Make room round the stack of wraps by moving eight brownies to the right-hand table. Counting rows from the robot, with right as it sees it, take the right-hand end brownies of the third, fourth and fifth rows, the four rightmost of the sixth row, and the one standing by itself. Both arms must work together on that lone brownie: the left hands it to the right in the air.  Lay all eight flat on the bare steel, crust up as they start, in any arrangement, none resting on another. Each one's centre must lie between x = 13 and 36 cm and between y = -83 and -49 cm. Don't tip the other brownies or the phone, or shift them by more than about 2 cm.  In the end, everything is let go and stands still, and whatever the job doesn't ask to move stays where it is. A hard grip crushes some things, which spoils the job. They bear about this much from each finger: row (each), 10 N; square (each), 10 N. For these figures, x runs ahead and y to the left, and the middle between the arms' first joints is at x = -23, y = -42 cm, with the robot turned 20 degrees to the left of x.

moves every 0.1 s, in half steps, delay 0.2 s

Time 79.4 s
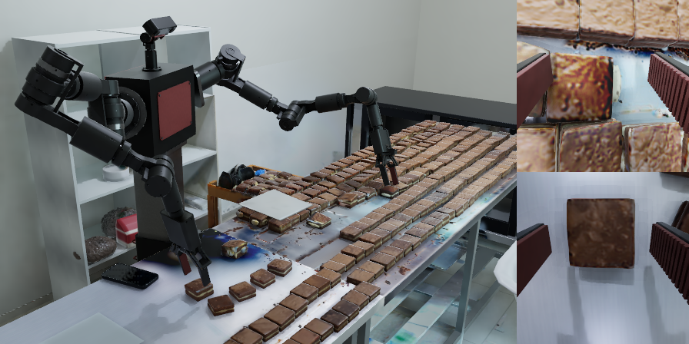C520 R456700580518597519571500430073e378564542 L630701755521586453437475426073e536640820

hold
L502502499
L504504499
L502512499
L500520500
L500514500
L498508501
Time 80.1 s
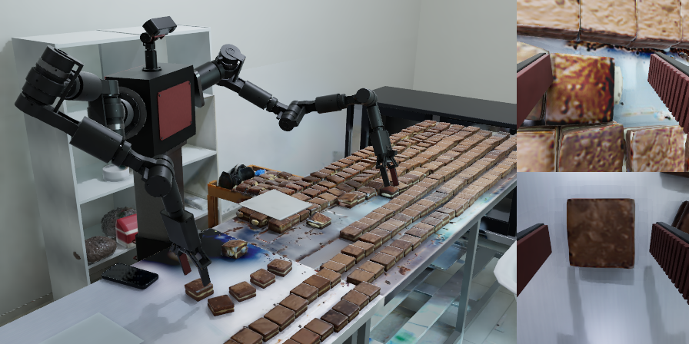C520 R456700580518597519571500430073e378564542 L631702754521585453438475426073e536641820

L495504498
L492504495
L490504491
L490504491
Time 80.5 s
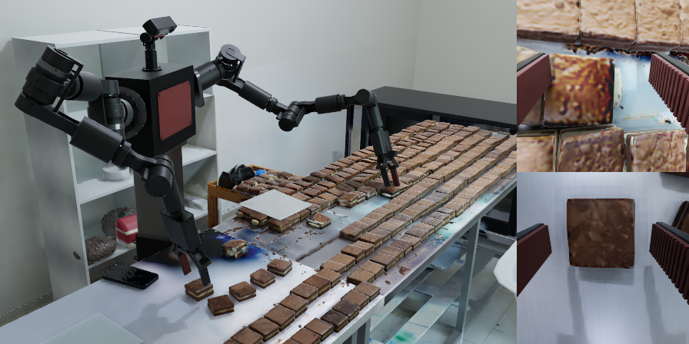C520 R456700580518597519571500430073e378564542 L631702754522585452438474426074e536641820

L488504490
L488506490
L488506490
L488504491
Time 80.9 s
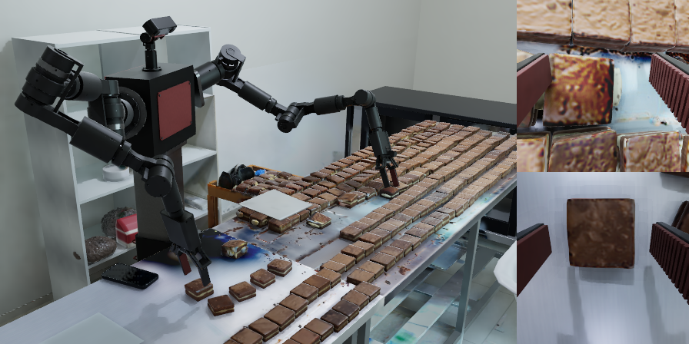C520 R456700580518597519571500430073e378564542 L630702752523585452437475426074e535643819

L488506490
L488506490
L488504490
L486504492
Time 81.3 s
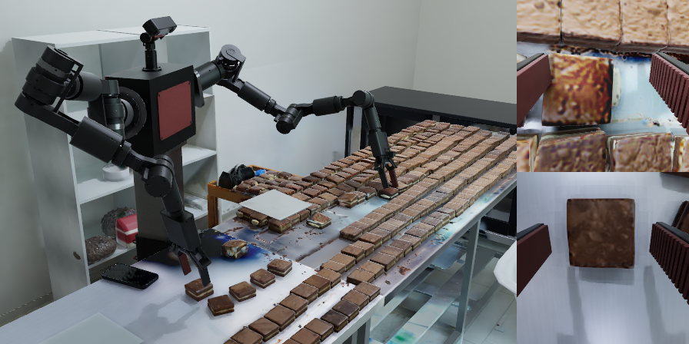C520 R456700580518597519571500430073e378564542 L628702750523585452437475426075e534644819

L488504491
L488506491
L492494495
L493484498
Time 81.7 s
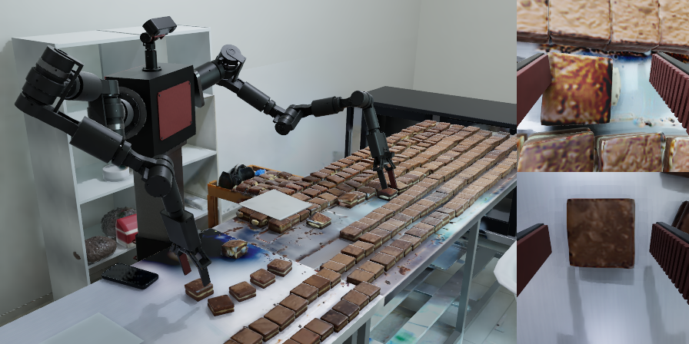C520 R456700580518597519571500430073e378564542 L627702748523585452437475426075e533645818

L498490505503500497500
L503498509507500491500
L503502509509502490500
L501502508507502491500
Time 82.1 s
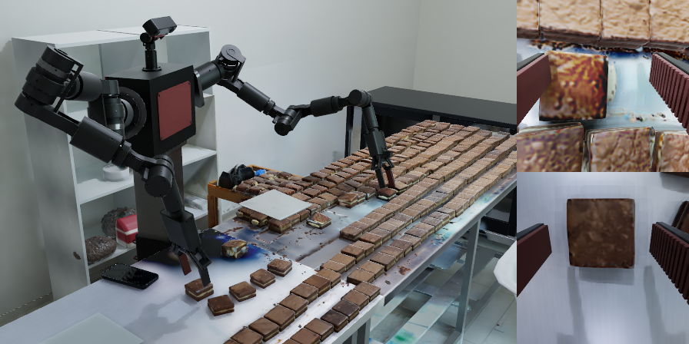C520 R456700580518597519571500430073e378564542 L625701748523586454437476426075e532645819

L501500508505502492500
L501502508505502492500
L502502506504500494500
L501502504504500494500
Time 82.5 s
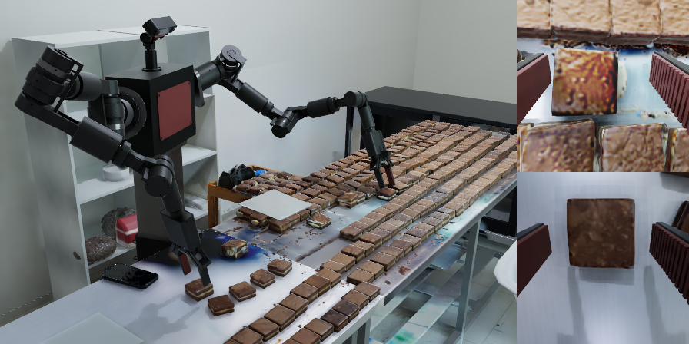C520 R456700580518597519571500430073e378564542 L625701750528586458435484425075e531648820

L501500504504500494500
L500502506504500494500
L500502506504502494500
L502502506502502495500
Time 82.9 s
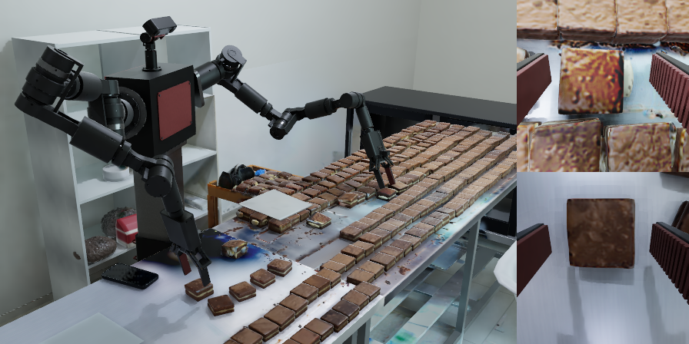C520 R456700580518597519571500430073e378564542 L626701751532586460435489425075e529649821

L501502504502500495500
L501502504504500494500
L502500506504502494500
L502500506504502494500
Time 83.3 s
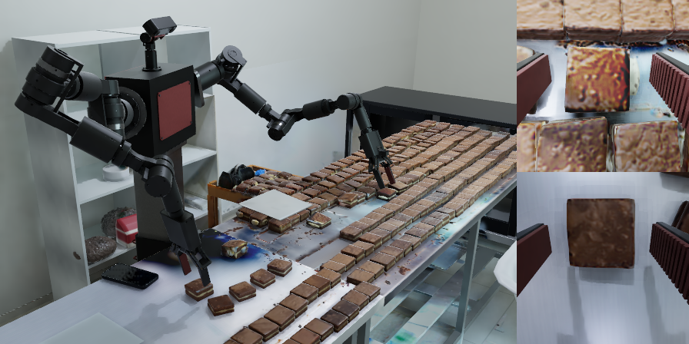C520 R456700580518597519571500430073e378564542 L626701752535586462434494425075e528651822

L500502506504500494500
L499502504505500496500
hold
hold
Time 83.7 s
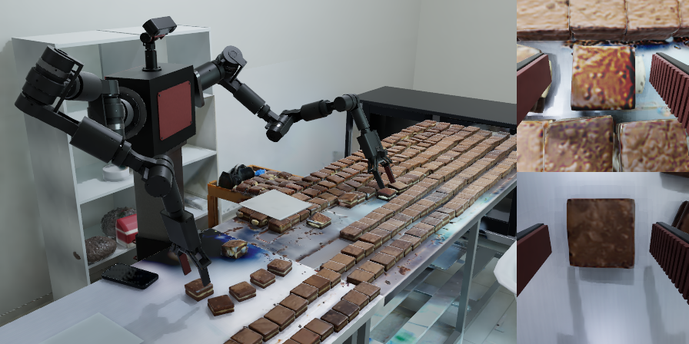C520 R456700580518597519571500430073e378564542 L626701753538585464434499425075e526652823

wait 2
L499510498
L496518495500498500500
L496524495
L497530499
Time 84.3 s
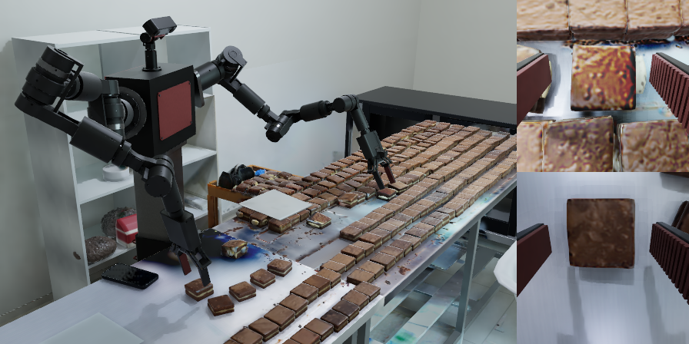C520 R456700580518597519571500430073e378564542 L626702753539585465434500425075e526652823

L500530500
L500526500
L500514500500500500495
L500504500500500500495
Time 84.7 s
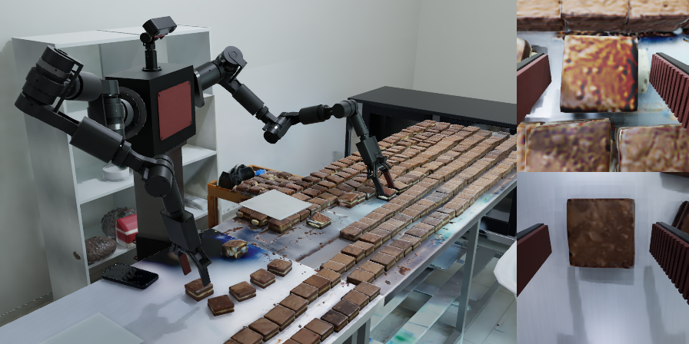C520 R456700580518597519571500430073e378564542 L626707752539585465434499424075e524654823

L500500500500500500495
L500500500500500500495
L500500500500500500495
L500500500500500500495
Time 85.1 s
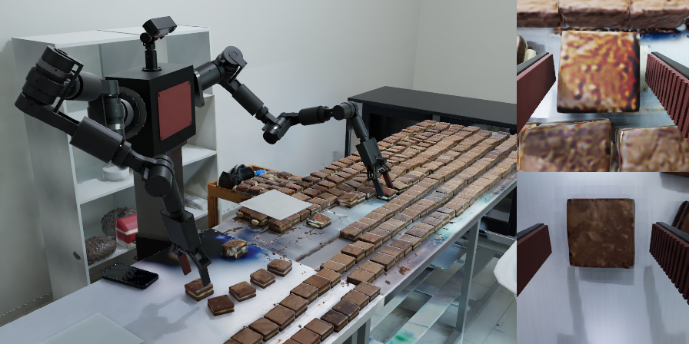C520 R456700580518597519571500430073e378564542 L626708752539585465435499424069e524654823

L500500500500500500495
L500500500500500500495
L500500500500500500495
L500500500500500500495
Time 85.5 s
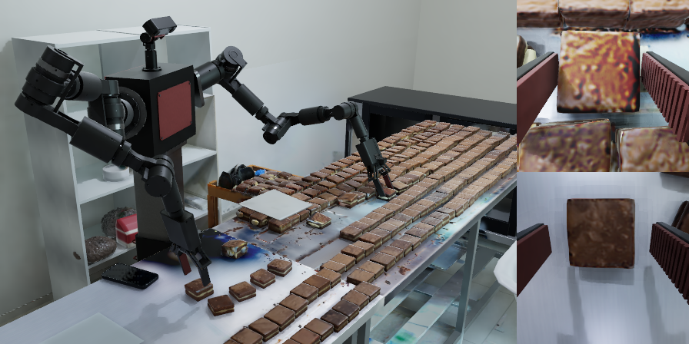C520 R456700580518597519571500430073e378564542 L626708752539585465435499424059e524654823

L500500500500500500495
L500500500500500500495
L500500500500500500495
L500500500500500500495
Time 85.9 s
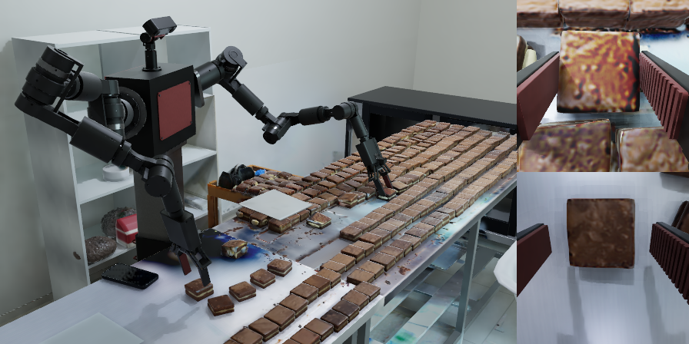C520 R456700580518597519571500430073e378564542 L626708752539585465435499424056e524654823

L500500500500500500509
hold
hold
hold
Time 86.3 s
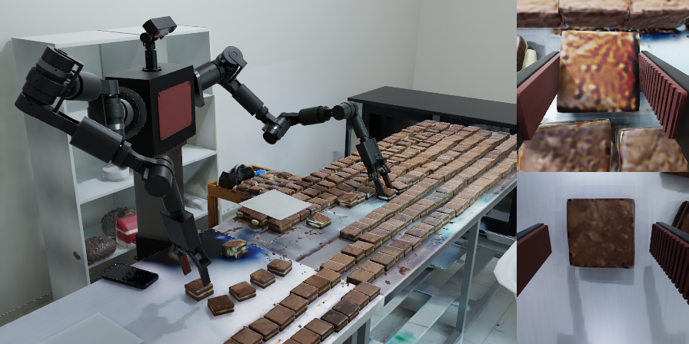C520 R456700580518597519571500430073e378564542 L626708752539585465435499424056e524654823

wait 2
L501488502
L500476500
L500472500
L500470500
L502470499
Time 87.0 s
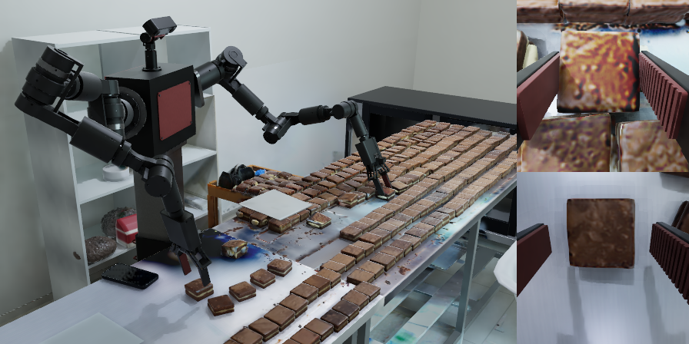C520 R456700580518597519571500430073e378564542 L625707753539586466434500425056e524654823

L502470499
L502468499
L502468499
L502470499
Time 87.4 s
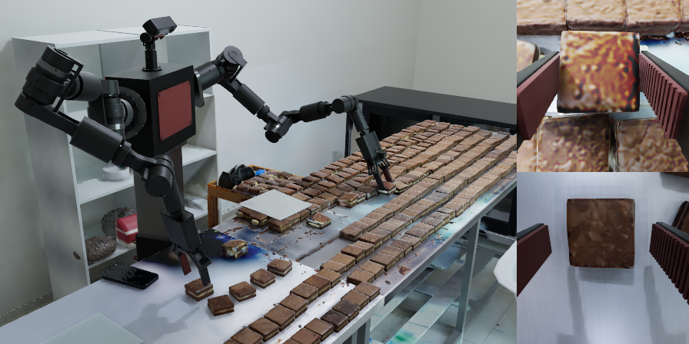C520 R456700580518597519571500430073e378564542 L625700753539586466434500425056e526652823

L502470499
L502482499
L500494500
hold
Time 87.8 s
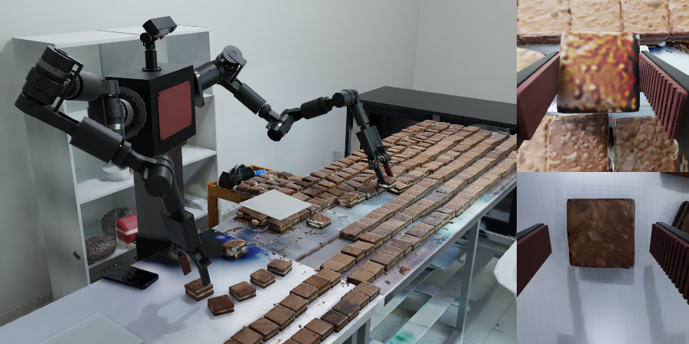C520 R456700580518597519571500430073e378564542 L625696753539586466434500425056e527651822

hold
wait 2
L497500486500502500500e501500496
L482500445498508501500e503498484
L458500392494516502500e505494466
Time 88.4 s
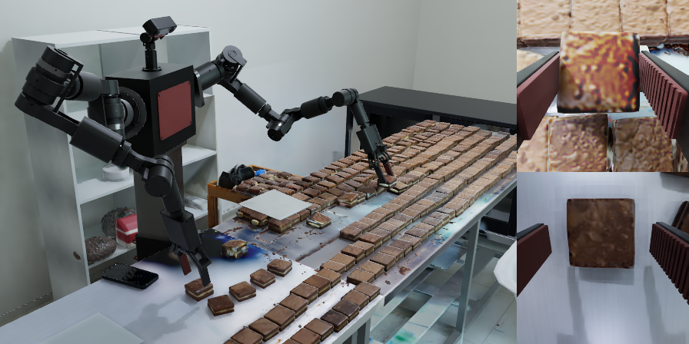C520 R456700580518597519571500430073e378564542 L625695753539586466434500425056e528650821

L433500339492526503500e507490449
L406498302491532503500e509484433
L378494276491538505500e508478418
L347490262491542505500e505470404
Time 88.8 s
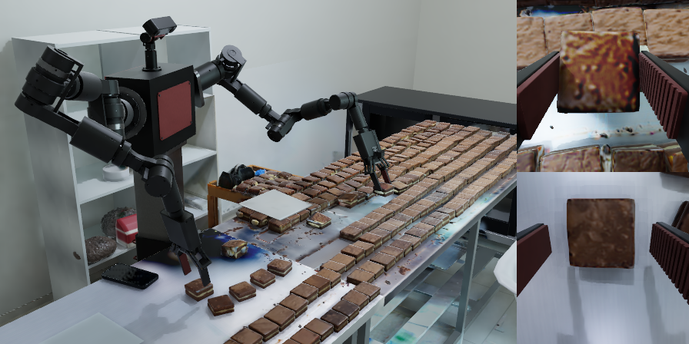C520 R456700580518597519571500430073e378564542 L615695728532585458425496434056e529648814

L323486267493542505500e502464399
L301486277495544504500e496456395
L290488298497544503500e488450392
L283490320498540501500e481446390
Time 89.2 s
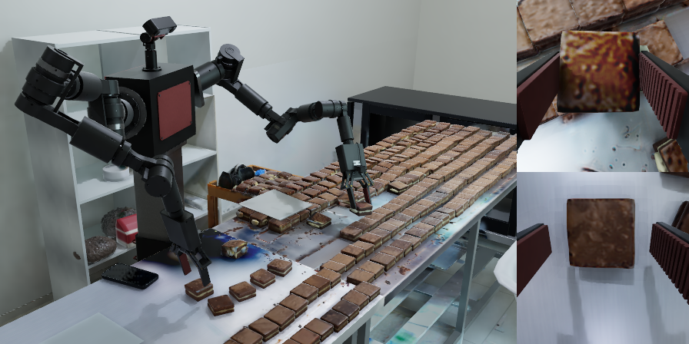C520 R456700580518597519571500430073e378564542 L577693674512583445408489464056e529641792

L291494348502536499500e472442395
L300500373503534497500e467436397
L322502397504530492500e462438407
L348506422505526490500e456440416
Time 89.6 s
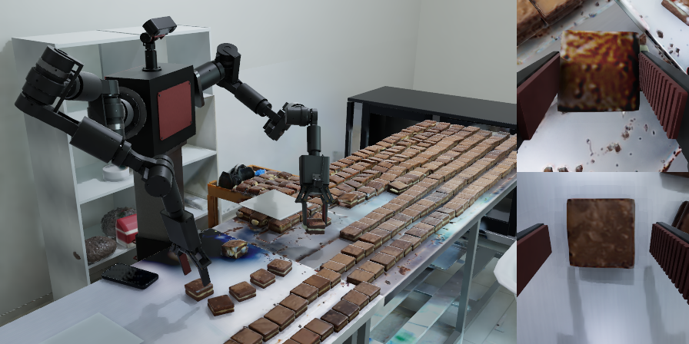C520 R456700580518597519571500430073e378564542 L533692641496583444401488489056e524629771

L372506436505520490500e454446427
L396508449502516489500e454450438
L422506461500512489500e461458452
L443508472503508490500e464466460
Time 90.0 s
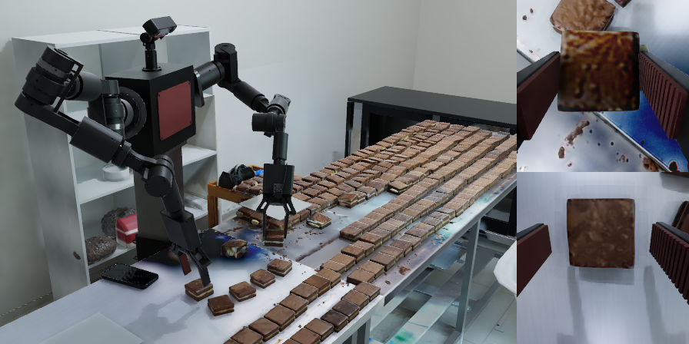C520 R456700580518597519571500430073e378564542 L507694628493585447400494503056e517619757

L463504480502506493500e470476470
L478500487e484486485
L492500495e493494494
hold
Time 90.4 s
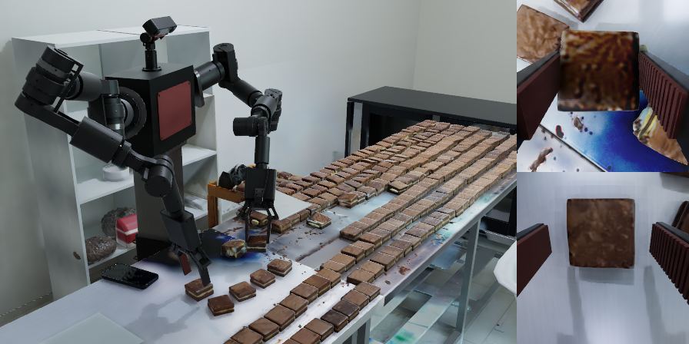C520 R456700580518597519571500430073e378564542 L496695623495585448400499509056e511613750

hold
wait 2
L500512500
L500524500
L498530501
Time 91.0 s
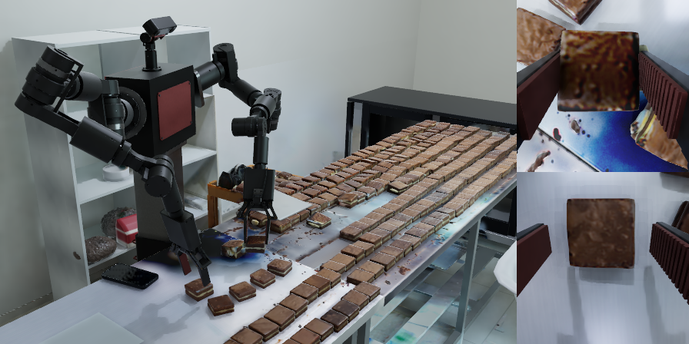C520 R456700580518597519571500430073e378564542 L496695622495585448400500509056e510613749

L498530501
L498522501e497496497
L501522502e497494497
L501528502
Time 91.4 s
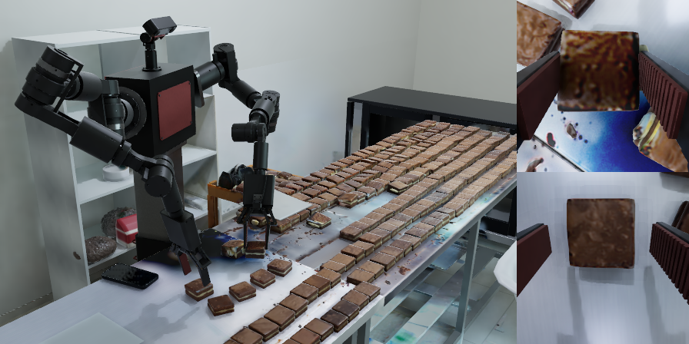C520 R456700580518597519571500430073e378564542 L496701622495585448400499509056e509615749

L500530500
L503530501
L499522503
L498510501500500500519
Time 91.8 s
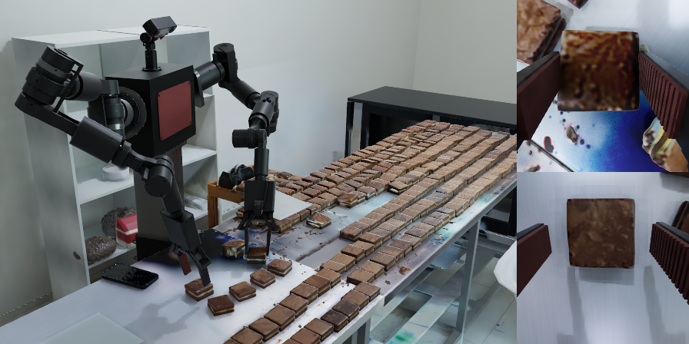C520 R456700580518597519571500430073e378564542 L496705622495585448400500508056e508615749

L500504500500500500518e499490496
L500502500500500500514e501490496
hold
hold
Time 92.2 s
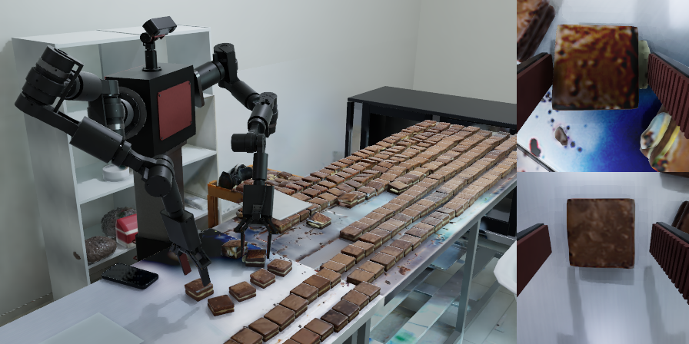C520 R456700580518597519571500430073e378564542 L495709622495585448400499509072e507616748

hold
hold
L500488500
L500476500
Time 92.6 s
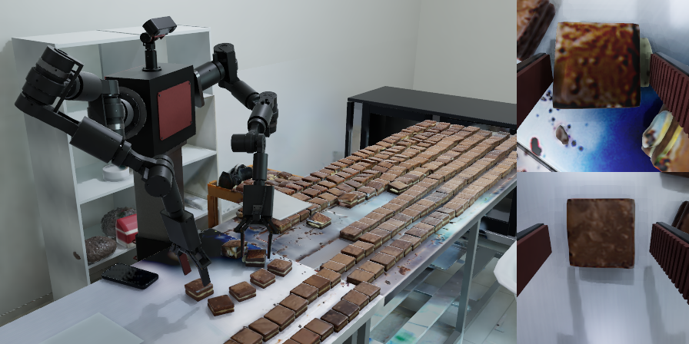C520 R456700580518597519571500430073e378564542 L496709622495585448400500509073e507616748

L500470500
L500470500
L502478499
L502478499
